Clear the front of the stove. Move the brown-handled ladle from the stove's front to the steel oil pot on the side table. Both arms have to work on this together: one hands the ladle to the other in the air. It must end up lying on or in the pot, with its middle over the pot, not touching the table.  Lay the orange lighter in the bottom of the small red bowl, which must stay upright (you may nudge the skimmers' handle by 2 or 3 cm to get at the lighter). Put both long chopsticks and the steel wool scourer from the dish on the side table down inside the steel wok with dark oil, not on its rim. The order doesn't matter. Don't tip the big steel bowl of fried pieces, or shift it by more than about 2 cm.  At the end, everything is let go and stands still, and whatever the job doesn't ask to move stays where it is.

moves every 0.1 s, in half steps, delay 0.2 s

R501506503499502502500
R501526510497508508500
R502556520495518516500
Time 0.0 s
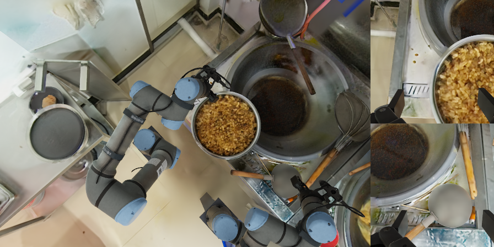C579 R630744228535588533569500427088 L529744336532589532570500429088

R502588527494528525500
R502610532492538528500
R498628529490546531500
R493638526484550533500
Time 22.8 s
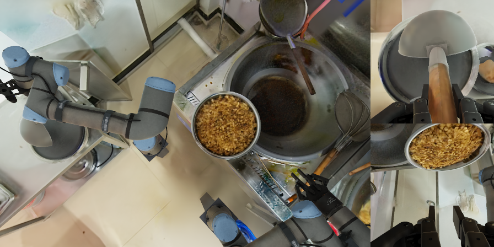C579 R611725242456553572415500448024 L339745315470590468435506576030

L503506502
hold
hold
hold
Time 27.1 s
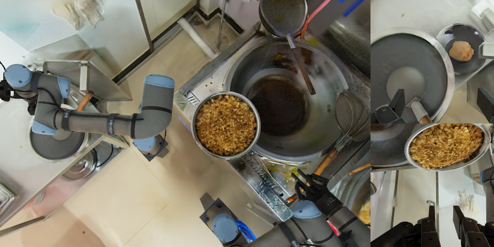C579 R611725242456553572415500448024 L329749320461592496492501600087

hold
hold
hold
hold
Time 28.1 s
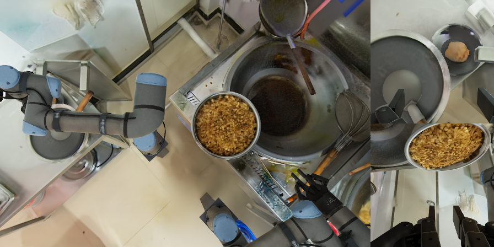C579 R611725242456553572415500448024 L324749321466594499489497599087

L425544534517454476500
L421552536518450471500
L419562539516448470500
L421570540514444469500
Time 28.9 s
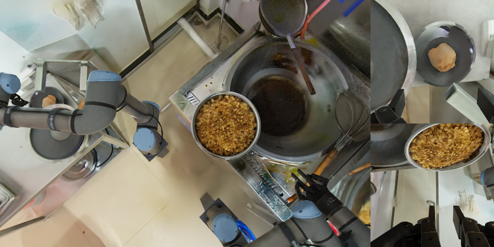C579 R611725242456553572415500448024 L298768334497600508432492573087

L455570531501458475500
L466562524501466479500
L475546517499474483500
L485530512499484490500
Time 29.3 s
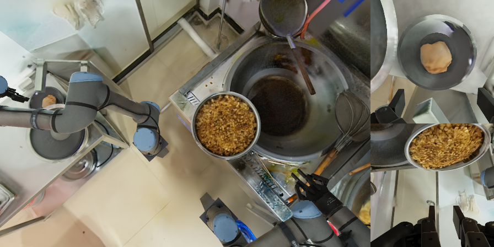C579 R611725242456553572415500448024 L288782340512599511413505550087

L494514506499494494500
L501504503
hold
hold
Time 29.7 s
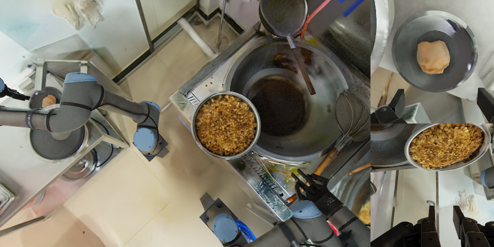C579 R611725242456553572415500448024 L286787342517598512410510541087

hold
L501524503
L502582508504502500500
L514652516512502500500
L531692519514504500500
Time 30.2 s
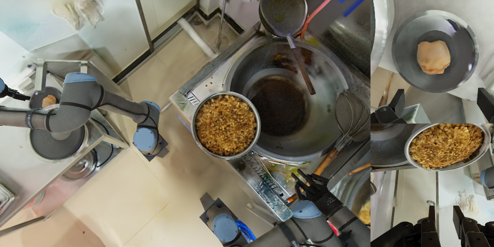C579 R611725242456553572415500448024 L286790342517598512410511542087

L544684516513504498500
L539630510510504499500
L520560505
L504516500
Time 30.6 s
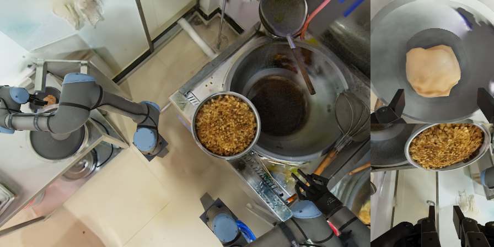C579 R611725242456553572415500448024 L291821345517597519411507545087

hold
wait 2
L502512501
L502524504
L505532508498498499500
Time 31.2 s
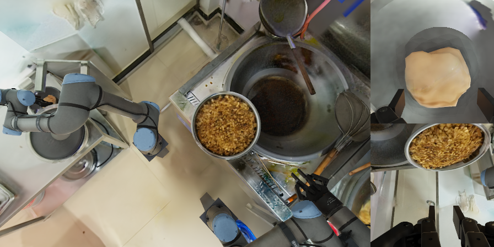C579 R611724242456553572415500448024 L293825345517596520411506545087

L505532508
L505532508
L504526505
L504524505
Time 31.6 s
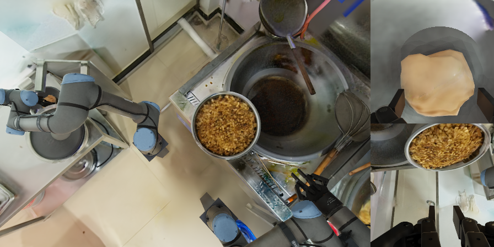C579 R611724242456553572415500448024 L293830346518596520411507544087

L504522505
L504520505
L504516505
L503508502500500500460
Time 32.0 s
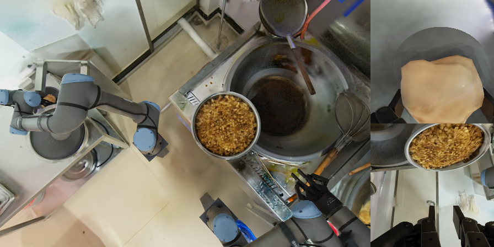C579 R611724242456553572415500448024 L294835347518596520411507544087

L502504501500500500460
L500500500500500500460
L502500501500500500460
L502500501500500500460
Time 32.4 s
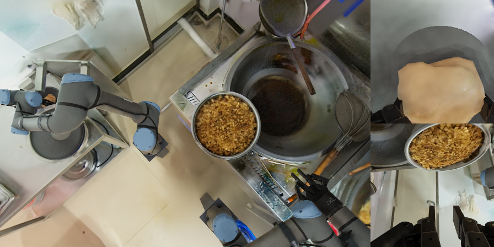C579 R611724242456553572415500448024 L294836348517596520411507544079

L502500501500500500460
L496474495
L492448490
L483408482
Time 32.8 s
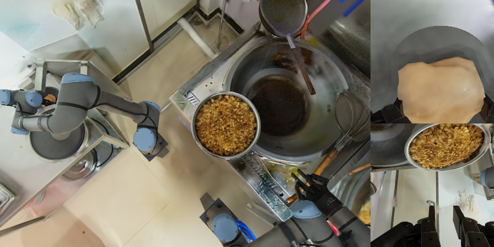C579 R611724242456553572415500448024 L294836348517596520411507544079

L480390476
L476374474
L476374474498502503490
L477370476494504506490
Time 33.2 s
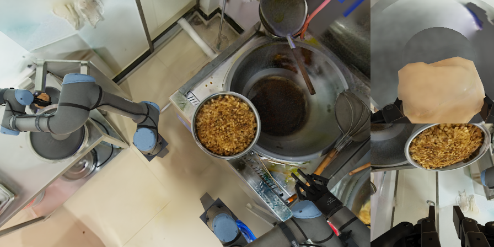C579 R611724242456553572415500448024 L292821345518596520411507544079

L480372476490504508490
L494372482489512510490
L510374487490518513490
L540394499494532510490
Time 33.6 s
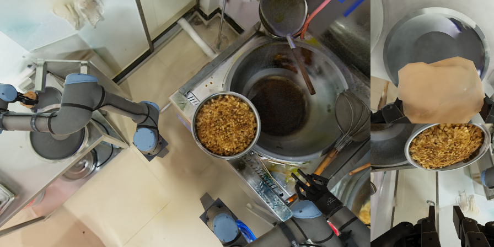C579 R611724242456553572415500448024 L288798340515598516412506546079

L563412504496538510490
L580434512499544506490
L583440511499544506490
L583444514499544506490
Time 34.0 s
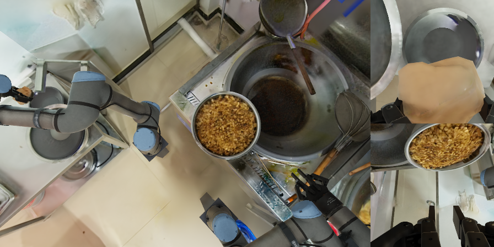C579 R611724242456553572415500448024 L295780340512599510422503563079

L584444512499544506490
L584444512499544506490
L584444512500544504490
L584444512500544504490
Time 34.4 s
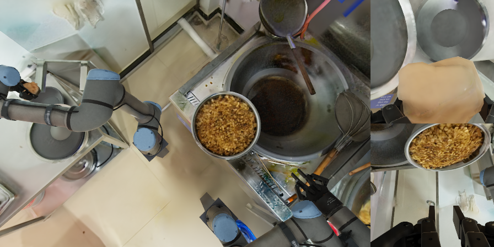C579 R611724242456553572415500448024 L311770342510599506442501582079

L584444512500542504490
L584446512499544506490
L583446514499544506490
L583446514500544504490
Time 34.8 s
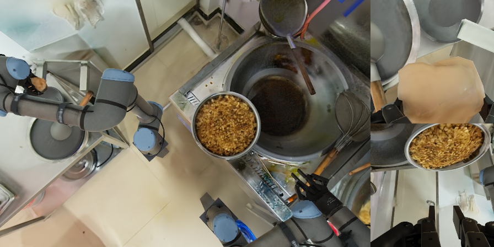C579 R611724242456553572415500448024 L326760344509600503467500594079

L584444512500542504490
L584446512500542504490
L583446511500544507490
L569454510500538504490
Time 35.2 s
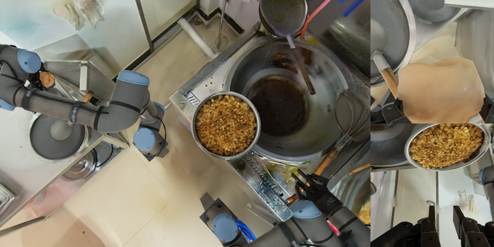C579 R611724242456553572415500448024 L341750347506600500494500600079

L559462508500530504490
L530480505499516502490
L513490501501506503490
hold
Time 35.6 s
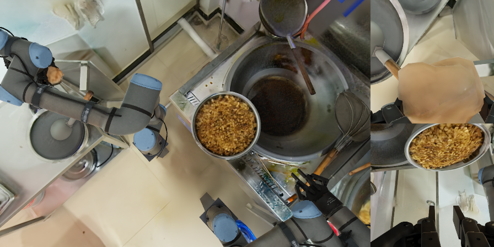C579 R611724242456553572415500448024 L353743349503600499516500599079

hold
hold
hold
L503498507
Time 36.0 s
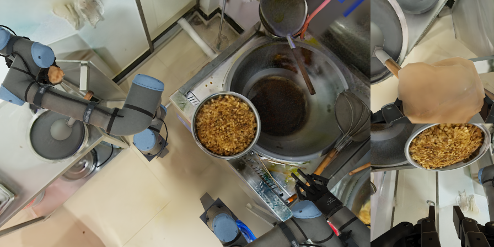C579 R611724242456553572415500448024 L354742349503600499517500599079

L511500523
L527504552500502500490
L543508578500504500490
L563512603500506500490
L584514618500508500490
L607516632499508502490
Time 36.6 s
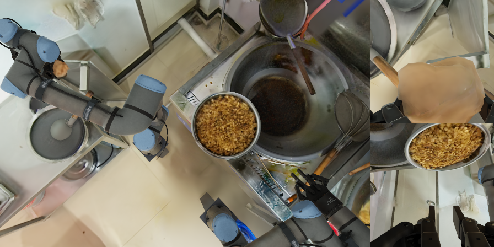C579 R611724242456553572415500448024 L359743359502600499518500598079

L630518639499508502490
L654522642499508502490
L680524639500510500490
L704526631500510500490
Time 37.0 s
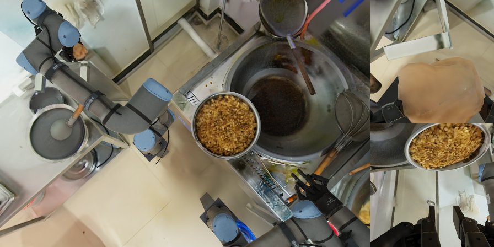C579 R611724242456553572415500448024 L380746383501600499523501597079

L724526617500510500490
L740526599499510502490
L753526577499512502490
L759526552502510501490
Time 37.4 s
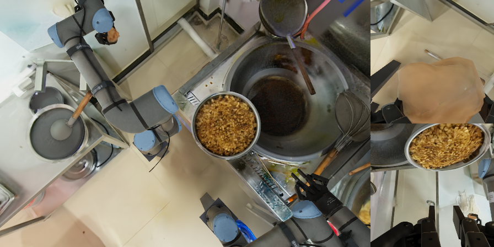C579 R611724242456553572415500448024 L417750406501600499529501596079

L761526527502510501490
L755526502502510501490
L747526481500510500490
L729522465500508500490
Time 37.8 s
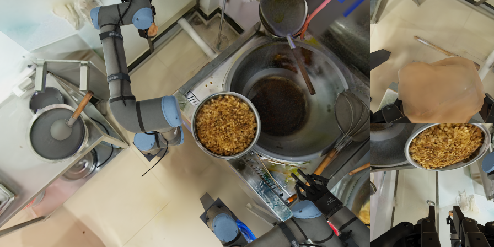C579 R611724242456553572415500448024 L464755414500600499535500594079

L709524451500508500490
L683520444500508500490
L653516442502506501490
L623514446500504500490
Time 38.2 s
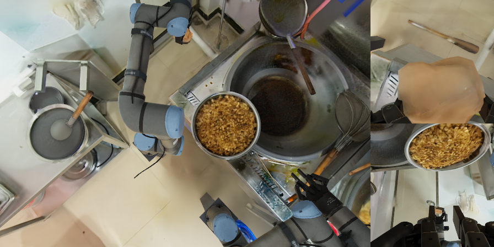C579 R611724242456553572415500448024 L505759408500600500540500591079

L590510457
L555508473
L523506489
L507504497
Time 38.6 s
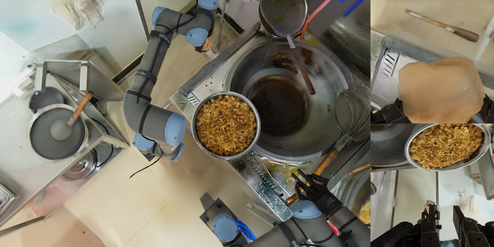C579 R611724242456553572415500448024 L526761399500600500543500590079

hold
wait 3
L510508504500502500490
L539528513498506499490
L584560524497512498490
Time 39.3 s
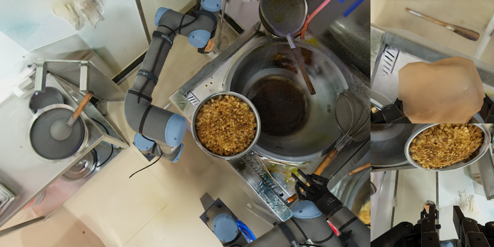C579 R611724242456553572415500448024 L528761398500600500543500590079

L632596530492516497490
L670630525490518496490
L700664511488522497490
L722696487488524497490
